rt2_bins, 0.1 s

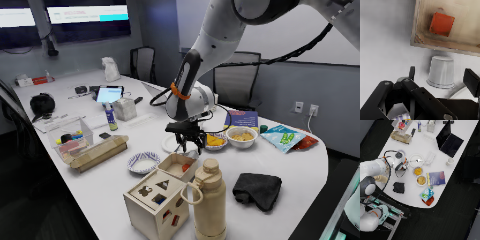R 608 25 64, -3 -1 -100, 93 37 -3, 71. Camera 30 534 592, 71 -56 -43, -65 -75 -9

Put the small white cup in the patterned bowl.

0 128 128 128 128 128 128 47
